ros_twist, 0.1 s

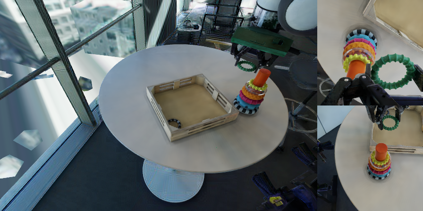R 567 -2 220, 10 -17 -98, 90 43 2, 63. Camera 271 523 549, 60 -34 -72, -48 -88 1

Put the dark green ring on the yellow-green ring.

twist: {linear: {x: -0.042, y: -0.167, z: -0.019}, angular: {x: 0.00, y: 0.00, z: 0.00}}
gripper: {position: 0.024}
